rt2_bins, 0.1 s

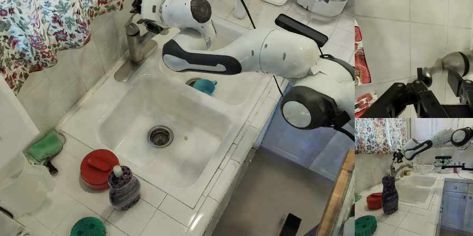R 948 -256 250, 81 -22 -54, -55 2 -83, 40. Camera 362 481 1007, 28 -48 -83, -87 -50 0

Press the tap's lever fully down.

0 127 128 126 128 128 128 139
